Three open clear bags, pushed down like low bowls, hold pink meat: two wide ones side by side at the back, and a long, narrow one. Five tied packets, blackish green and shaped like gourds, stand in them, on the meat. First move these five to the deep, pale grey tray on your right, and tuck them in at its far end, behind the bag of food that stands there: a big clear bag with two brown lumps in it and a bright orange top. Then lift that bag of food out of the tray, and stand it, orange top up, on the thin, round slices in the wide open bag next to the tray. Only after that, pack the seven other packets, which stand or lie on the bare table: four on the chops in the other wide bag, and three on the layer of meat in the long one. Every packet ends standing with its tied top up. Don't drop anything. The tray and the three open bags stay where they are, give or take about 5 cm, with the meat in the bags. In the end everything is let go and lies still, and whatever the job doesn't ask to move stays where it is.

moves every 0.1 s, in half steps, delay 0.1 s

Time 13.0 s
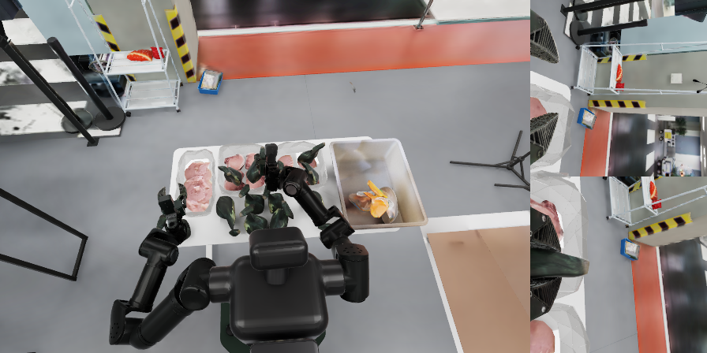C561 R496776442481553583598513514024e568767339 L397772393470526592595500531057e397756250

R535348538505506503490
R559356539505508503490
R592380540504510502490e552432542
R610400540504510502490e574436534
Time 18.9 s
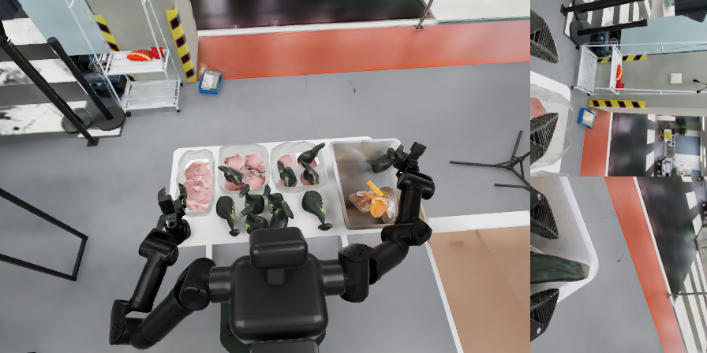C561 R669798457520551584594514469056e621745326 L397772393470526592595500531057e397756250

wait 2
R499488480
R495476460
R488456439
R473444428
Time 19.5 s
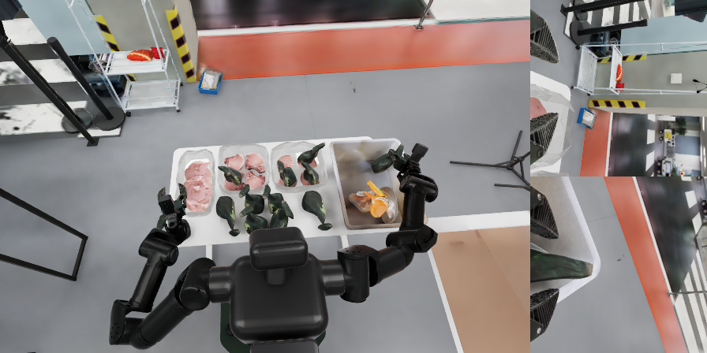C561 R668793449520551583593516468056e626745317 L397772393470526592595500531057e397756250

R429446450
R389456474
R362462486
R365458486e486534480
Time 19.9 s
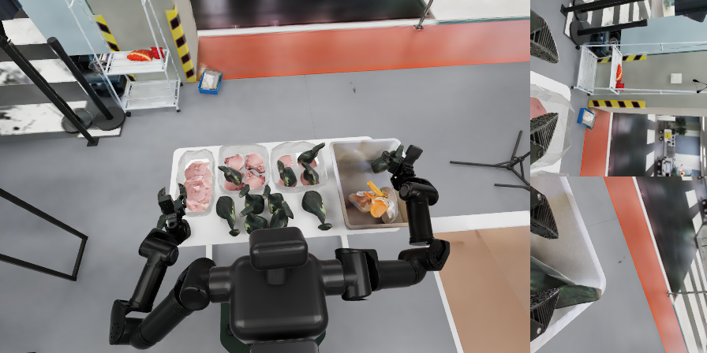C561 R649783442521552583594514468056e630746305 L397772393470526592595500531057e397756250

R363458488503494500500e482538491
R364456492506494500500
R367460489504490499500
R361466487503484497500
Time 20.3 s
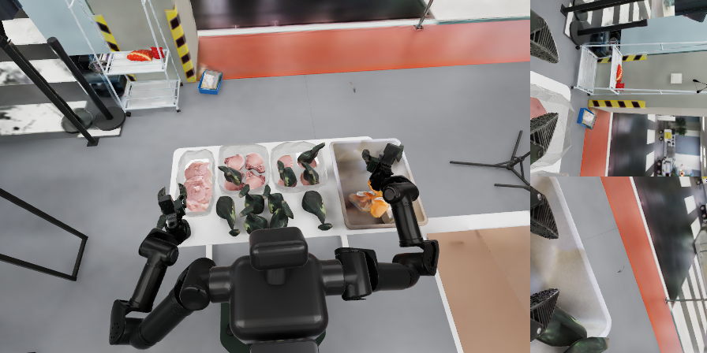C561 R622776439518551584595514471056e627752303 L397772393470526592595500531057e397756250

R361472487505482496505
R359480486506480498505
R359490483505478496507
R359494483505476496505
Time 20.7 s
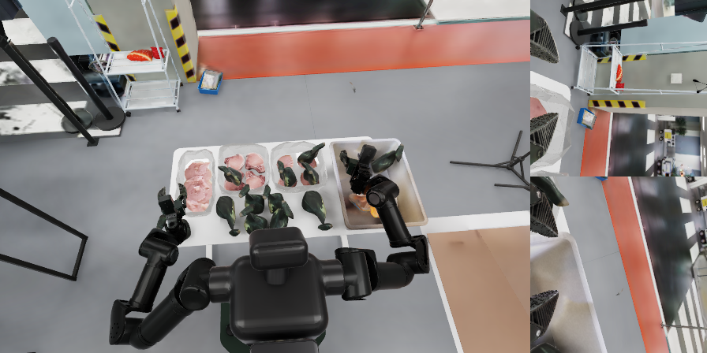C561 R598772436510548587598512482060e624756305 L397772393470526592595500531057e397756250

R358500481506474495507
R363506480506474495506
R360516477505472496507
R363520478506472495505
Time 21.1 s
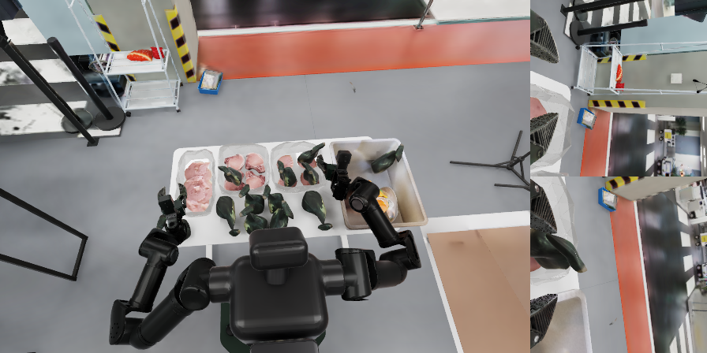C561 R566774432494544589600508503068e619761308 L397772393470526592595500531057e397756250

R361522476506470495505
R360522475505468496500
R363520478503468495500
R363518478505468493500
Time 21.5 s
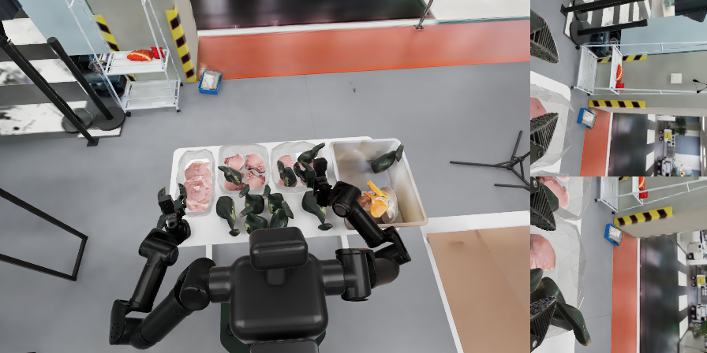C561 R542778428478542588597504522072e613765312 L397772393470526592595500531057e397756250

R364516479506470495500e449524530
R364518479505470496500e445524531
R363518480505470496500
R365516481505470493500
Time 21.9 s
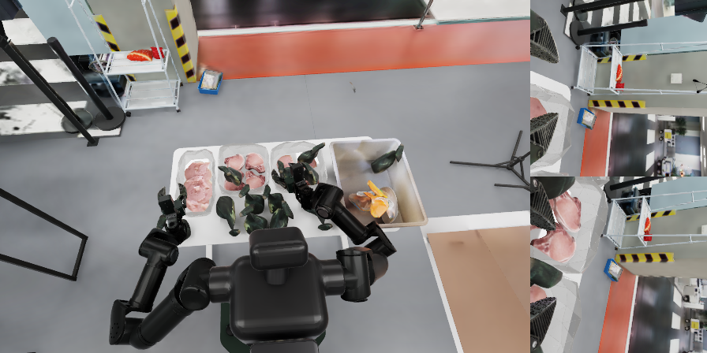C561 R514781424461539583590499543072e603770318 L397772393470526592595500531057e397756250

R364514479503472495500
R364510482505474496500
R364512482505478496500
R364514482503480497500
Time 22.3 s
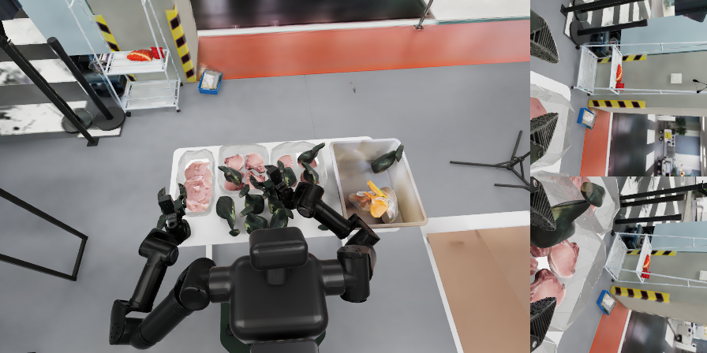C561 R483785419446538575579493561072e588771328 L397772393470526592595500531057e397756250

R377512482502482499500
R393510486502486496500
R424506491503492497500
R447504493
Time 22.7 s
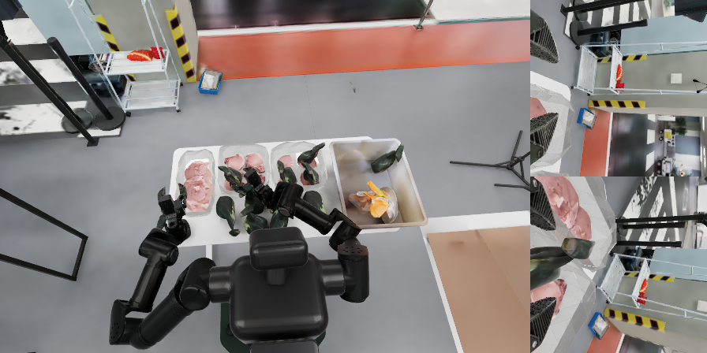C561 R460787416439538569572491569072e576771333 L397772393470526592595500531057e397756250

R477506498
R492500499
R501500504
R501498504
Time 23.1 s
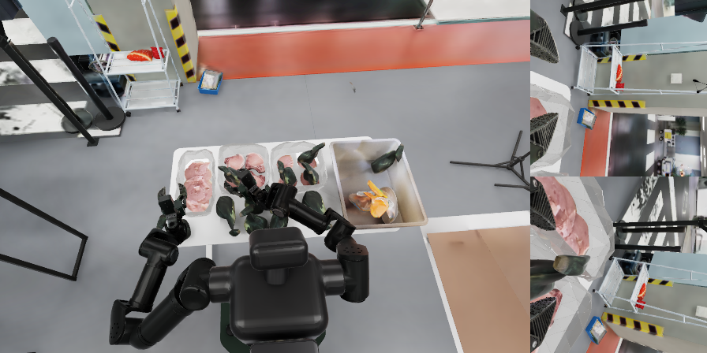C561 R458787416439538569572491569072e571771334 L397772393470526592595500531057e397756250

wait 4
R488506513
R474514528497500500500
R464522538
R461522546
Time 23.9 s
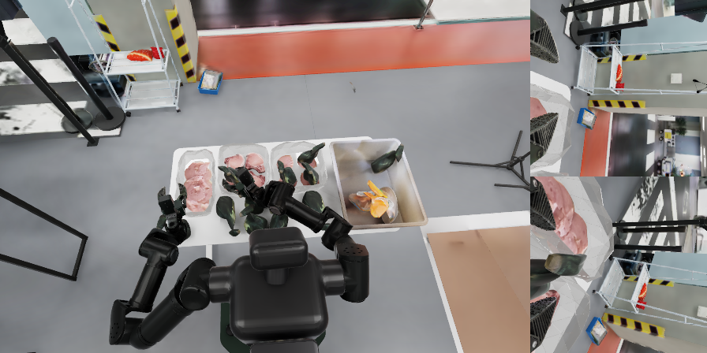C561 R453789421439539569572492569072e567769336 L397772393470526592595500531057e397756250

R469522537e469472529
R476518528e479472528
R485512523502500496460
R486510514500500497460
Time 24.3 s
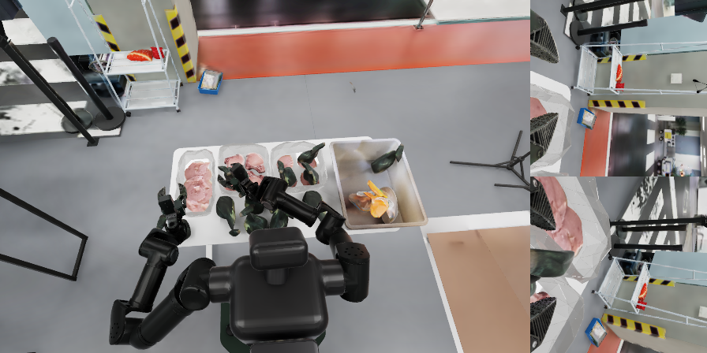C561 R448793426439539569572492569069e562766340 L397772393470526592595500531057e397756250

R492506506500500500460
R498504501500500500460
R500502500499500498465e507484515
R500504500499500498474e510482518
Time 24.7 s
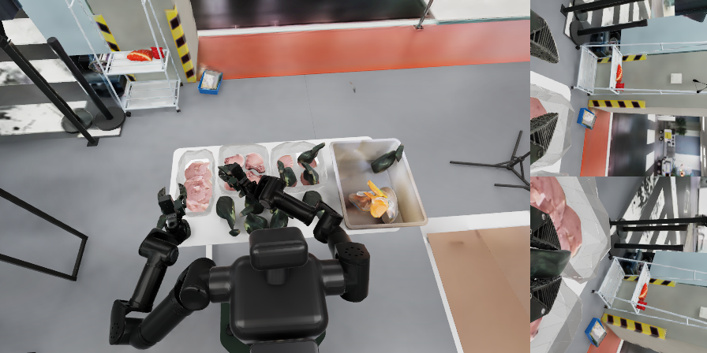C561 R446793428439539569572492568026e560764341 L397772393470526592595500531057e397756250

R500504500502498499475
R501504502500500500476
R503504500499500498476
hold
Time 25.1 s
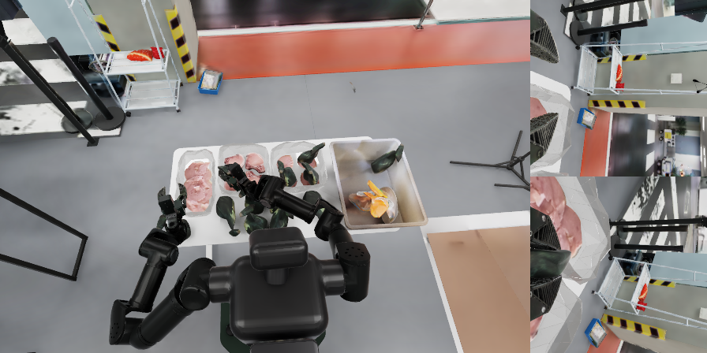C561 R446793428439539569572491569024e561763343 L397772393470526592595500531057e397756250

hold
hold
hold
hold
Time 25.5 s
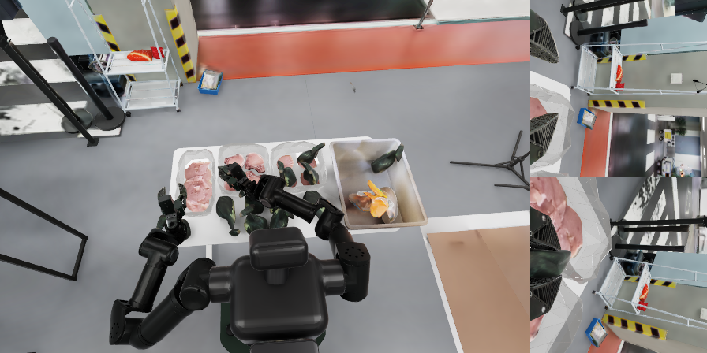C561 R446793428439540569572491569024e561762343 L397772393470526592595500531057e397756250

R501478502
R503456503
R506408508
R507364515504502505490
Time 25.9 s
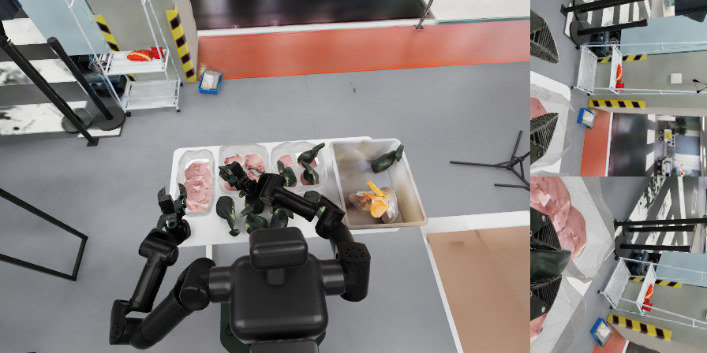C561 R448789427440544567571491569024e562759346 L397772393470526592595500531057e397756250

R509334523506506508490
R514334522505508506490e500438540
R542346525507512505490e517440538
R573356533508514504490
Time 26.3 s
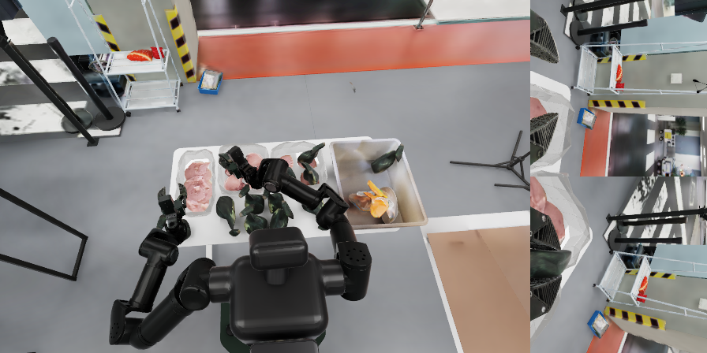C561 R453761431444542571576492565024e564751351 L397772393470526592595500531057e397756250

R601390538505516503490
R610406537504518505490
R623430537504520505490
R625436536505522503490
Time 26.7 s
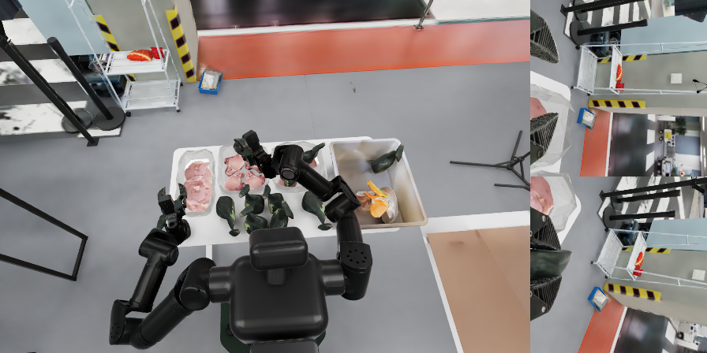C561 R477746438453541578584491554024e574745354 L397772393470526592595500531057e397756250

R629450532504524502490e564490492
R627452529504524505490e562492489
R631456528505524503490
R631460525504526502490
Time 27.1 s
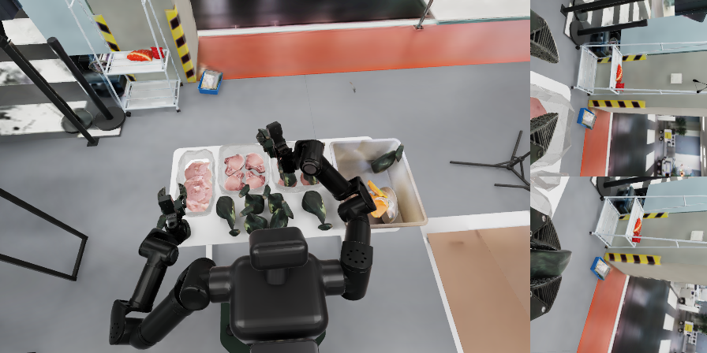C561 R501740444466541585591491541024e585744352 L397772393470526592595500531057e397756250

R633468521504526502490
R633472518503526503490
R636480518503528503490
R635482517504528502490
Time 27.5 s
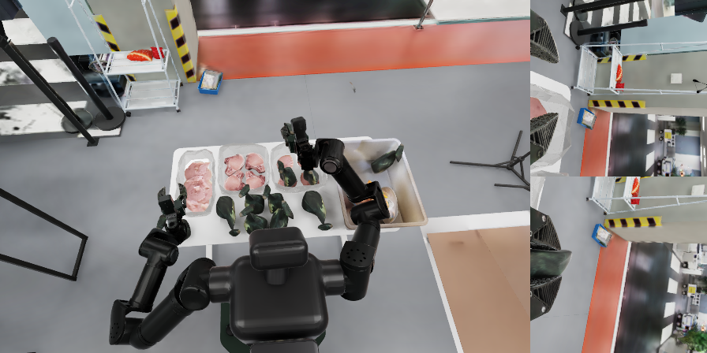C561 R532736448485540590598491520024e597744347 L397772393470526592595500531057e397756250

R635488517504528502490e538512470
R635492517504528502490e534512471
R636498515503528503490
R638500517503528503490
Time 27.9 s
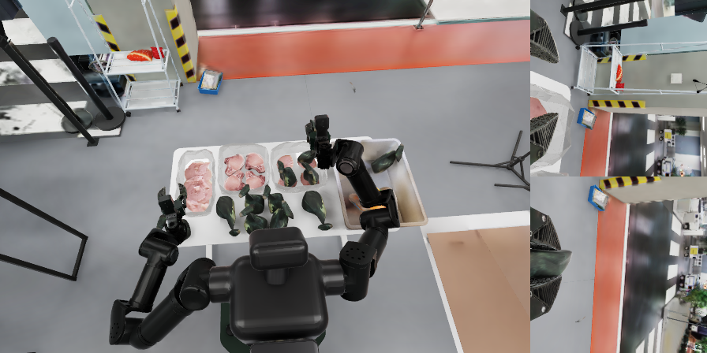C561 R560737452503540592600491500024e606746341 L397772393470526592595500531057e397756250

R639512518504528502490
R636522518503528500490
R618558512501526502490
R600584512501524502490
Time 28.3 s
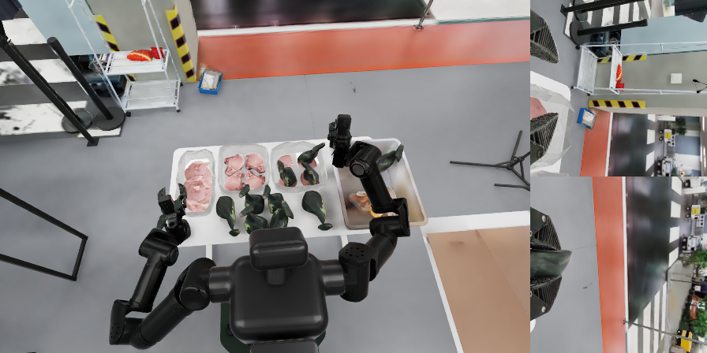C561 R588743455522538590598492480024e612748334 L397772393470526592595500531057e397756250

R561606506498518501490
R531604503500516500490
R506578500501510502490
R496552501
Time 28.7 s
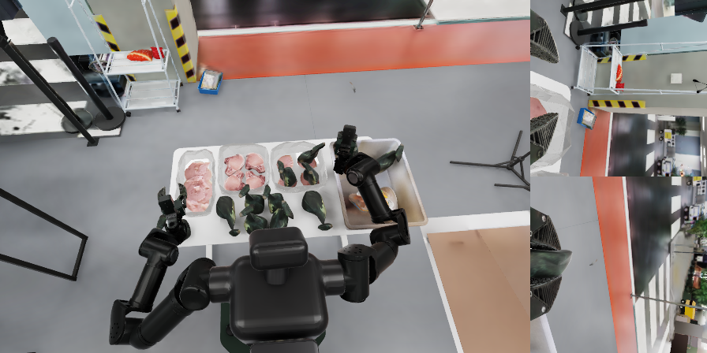C561 R597765456532539586595491469024e613754328 L397772393470526592595500531057e397756250

R498514504
Re490510501
R498488501e490508503
R498486501
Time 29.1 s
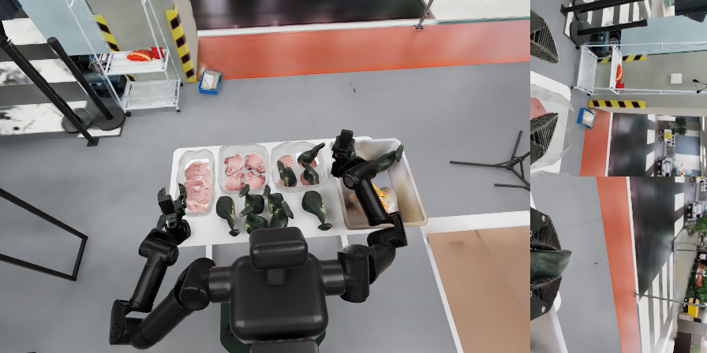C561 R597769456532540586595491469024e611757326 L397772393470526592595500531057e397756250

R500484503
R498484504
R500486503
R498492501
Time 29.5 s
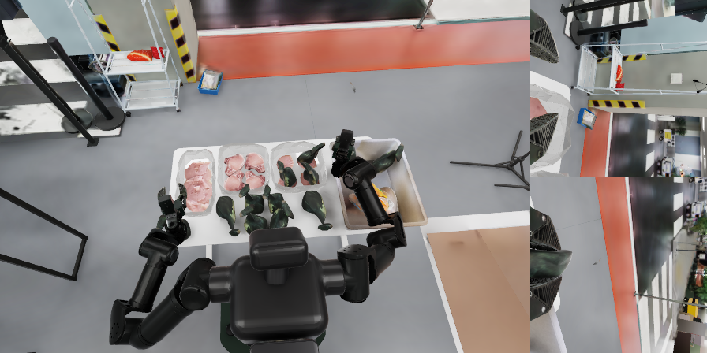C561 R597767456532539586595492469024e611757326 L397772393470526592595500531057e397756250

R498496501
hold
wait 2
R501520502500506500490
R504542502500508500490
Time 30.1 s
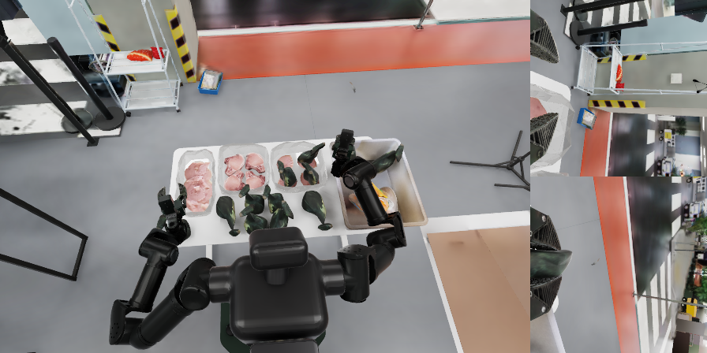C561 R597766457534537587594493467024e610759326 L397772393470526592595500531057e397756250

R501586502497508500490
R503612500497510500490
R499614496496508501490
R499600496496504501490
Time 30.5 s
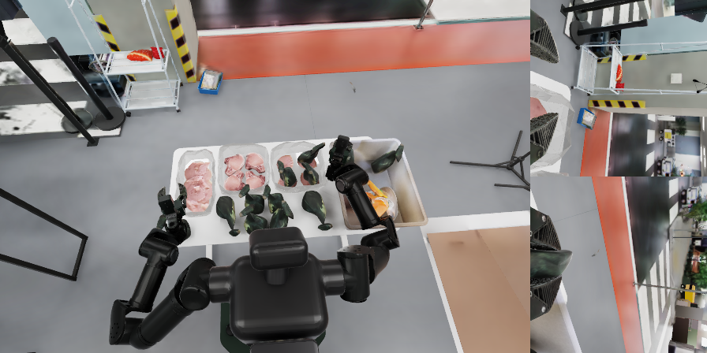C561 R598781458538537585592493461024e606763325 L397772393470526592595500531057e397756250

R500570497
R499558496
R497542497
R496536495
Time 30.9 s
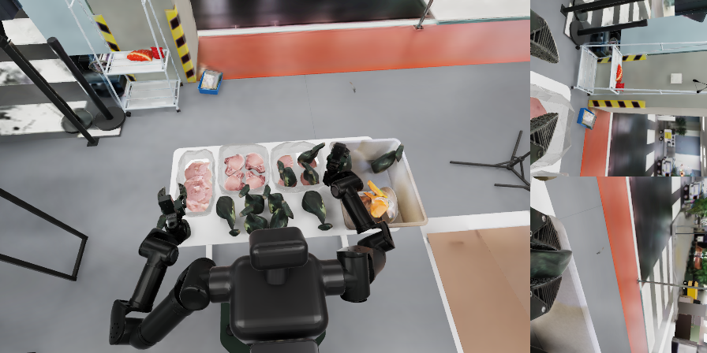C561 R598794458540537584591493460024e603766323 L397772393470526592595500531057e397756250

R496524495497500500534
R496516495497500500534
R497510497497500500530
R499510498499500498513
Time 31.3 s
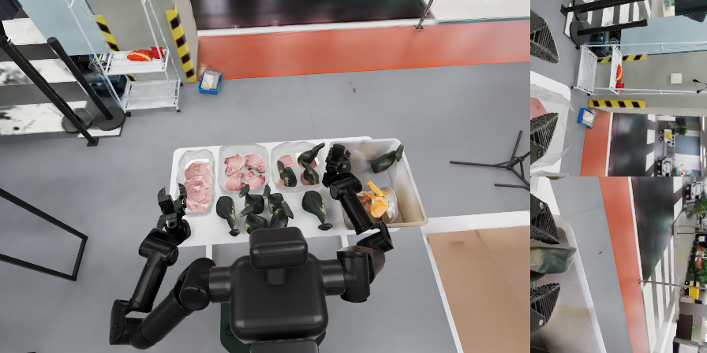C561 R598796458540538584591493460053e602767323 L397772393470526592595500531057e397756250

R497510497
R497510497
R500508497
R500506497
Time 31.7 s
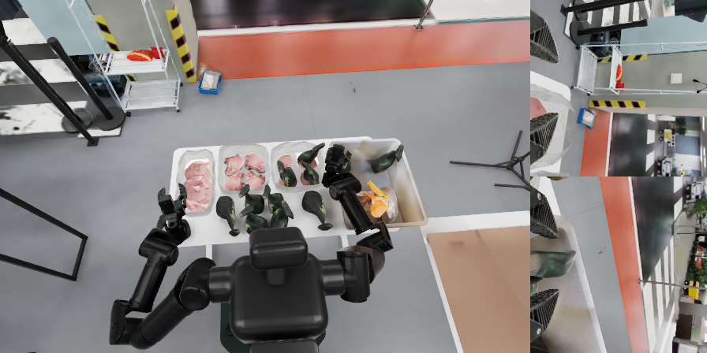C561 R598796457540538584591492460056e602767323 L397772393470526592595500531057e397756250

R502504499
hold
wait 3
R493482485
R487464472
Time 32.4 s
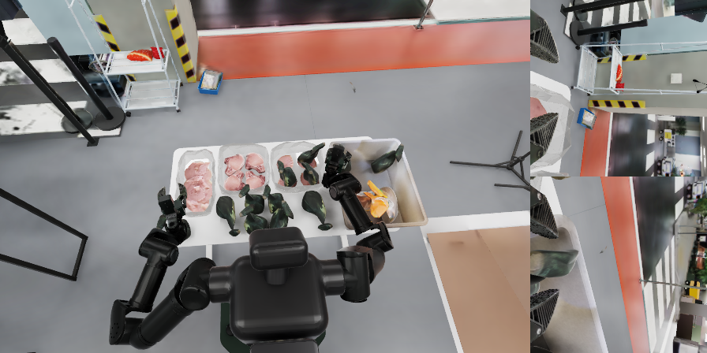C561 R598796456540538583591492460056e603767322 L397772393470526592595500531057e397756250

R460440453498496501500
R438426440498492501500
R401438442497482503500
R378466446491474502500
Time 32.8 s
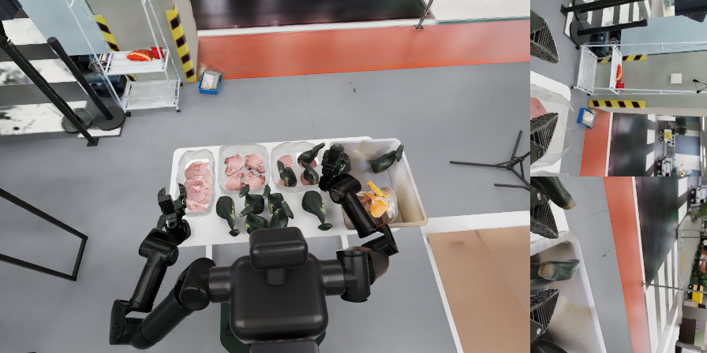C561 R585785445535541584593491465056e606767320 L397772393470526592595500531057e397756250

R369482448487466500512
R369486451486462502512
R372488451486460502513e482504513
R372492451486460502507e476506518
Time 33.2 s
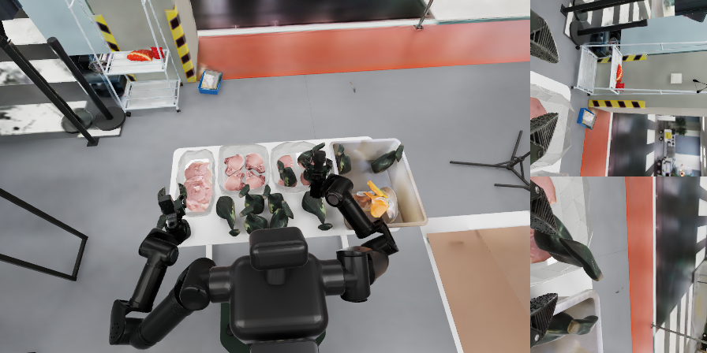C561 R558784434512552585599489493068e604767321 L397772393470526592595500531057e397756250

R372498451485462505500
R373502456487466503500
R384508459490472501500
R395510463493478501500
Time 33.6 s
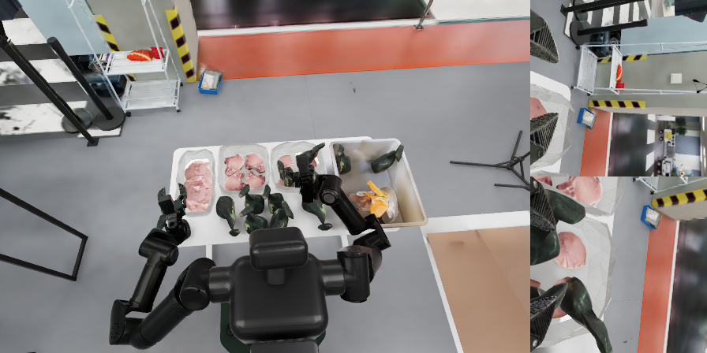C561 R532785424490560579598492518071e598768325 L397772393470526592595500531057e397756250

R427510476496488501500
R450508485498494501500
R478504495
R492500499
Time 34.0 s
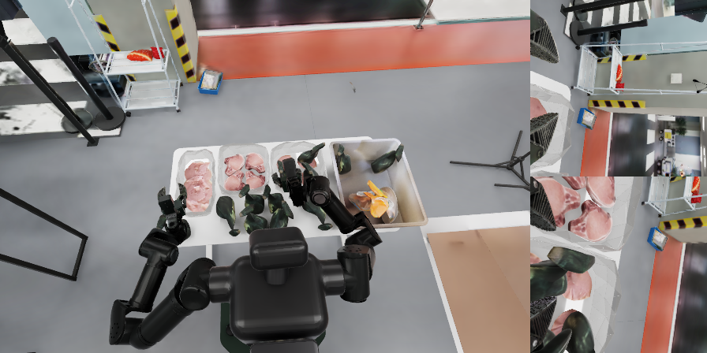C561 R521787420485562577597493524071e593770328 L397772393470526592595500531057e397756250

hold
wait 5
R497512515500502500500
R493524532500506500500
R488536542
